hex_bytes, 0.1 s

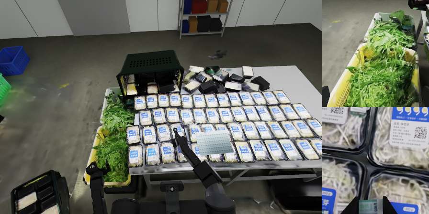R 106 1206 584, -12 90 41, 95 -1 31, 24. L -446 1123 395, -24 34 91, 97 1 25, 99. Camera 1335, -1 79 62, 100 2 0

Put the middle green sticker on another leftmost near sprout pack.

8067477FC8208007D8C97800800800800800800028
